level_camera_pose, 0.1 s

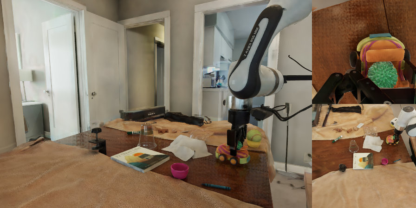R 312 270 666, 0 100 -1, -69 0 -72, 66. Camera 315, 0 12 99, 100 1 0
R578568417500600499431500428066

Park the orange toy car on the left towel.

R573558411500600500431500427025
